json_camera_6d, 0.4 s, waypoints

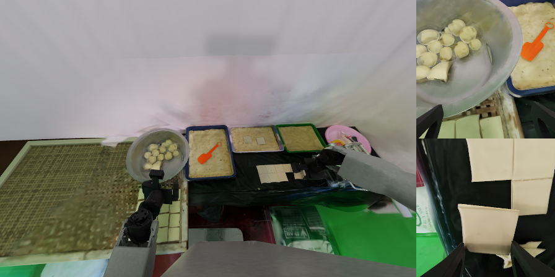R 505 188 743, -1 54 84, 1 -84 54, 46. L -177 181 593, 6 -31 95, 100 7 -4, 89. Base. Head 0 56. Camera 785, 2 -55 -83
{"right": {"position": [0.505, 0.188, 0.743], "rotation": [-1.000, -0.015, -0.004, 0.010, -0.842, 0.539], "gripper": 0.046}, "left": {"position": [-0.177, 0.181, 0.593], "rotation": [0.059, -0.948, -0.314, 0.997, 0.074, -0.036], "gripper": 0.089}, "base": [0.000, 0.000, 0.000], "head": [0.000, 0.969]}

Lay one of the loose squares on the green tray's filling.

{"right": {"position": [0.502, 0.191, 0.740], "rotation": [-1.000, -0.019, -0.008, 0.012, -0.833, 0.553], "gripper": 0.043}, "left": {"position": [-0.177, 0.181, 0.594], "rotation": [0.059, -0.948, -0.313, 0.997, 0.074, -0.037], "gripper": 0.089}, "base": [0.000, 0.000, -0.001], "head": [0.000, 0.970]}
